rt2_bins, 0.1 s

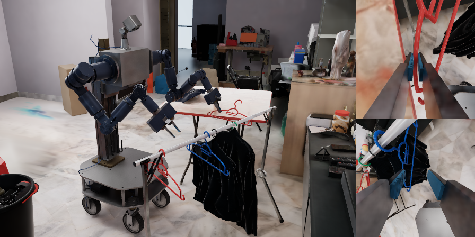R 563 -196 400, 54 33 -77, -30 -79 -54, 38. L 542 473 334, 47 9 -88, 1 -100 -10, 7. Base. Head 17 54. Camera 1382 -1579 1073, -47 81 -34, 86 50 0

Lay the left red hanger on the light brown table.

0 131 138 123 128 128 128 154 116 137 131 111 134 136 255 128 128 128 128 128
